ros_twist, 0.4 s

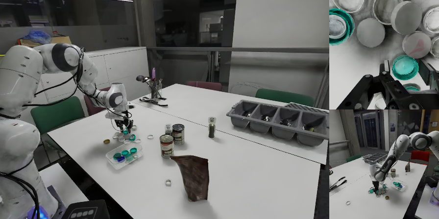R 579 259 15, -1 -1 -100, -36 93 -1, 50. Camera 29 -668 628, 65 64 -41, 68 -73 -6

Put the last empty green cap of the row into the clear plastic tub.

twist: {linear: {x: -0.001, y: 0.000, z: 0.000}, angular: {x: 0.00, y: 0.00, z: 0.00}}
gripper: {position: 0.050}
